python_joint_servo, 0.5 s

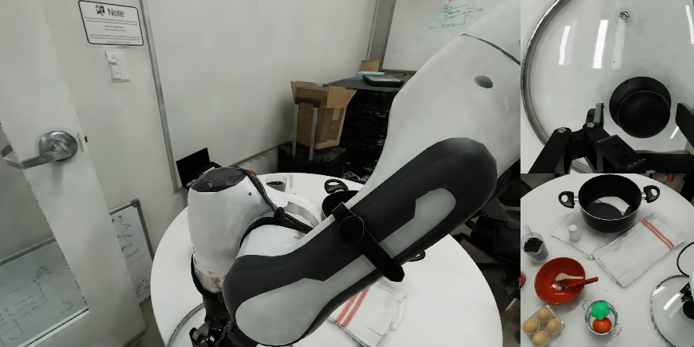R joints 28 67 -4 -71 4 139 27, 660 317 46, 0 0 -100, 5 100 0, 67. Camera 454 509 533, 51 -73 -46, -81 -58 1
arm.servo_j([0.489, 1.177, -0.065, -1.238, 0.068, 2.418, 0.463])
arm.gripper.move(0.067)

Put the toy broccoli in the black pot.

arm.servo_j([0.460, 1.012, -0.071, -1.384, 0.030, 2.483, 0.366])
